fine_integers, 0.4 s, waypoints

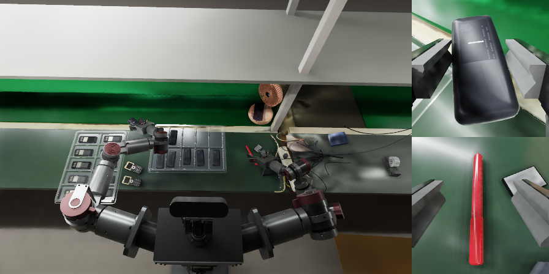R 460 -311 51, 65 27 -72, 39 -92 1, 61. L 642 417 83, 55 61 -57, 61 -76 -22, 49. Camera -163 -8 1319, 50 -1 -87, 1 -100 2
46047,-31113,5083,-27281,-5539,-11134,6106,64200,41671,8264,-23289,-6667,-10795,4891

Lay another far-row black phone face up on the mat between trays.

46057,-31109,5090,-27290,-5536,-11123,6248,64046,41648,7940,-22513,2997,-6721,4322
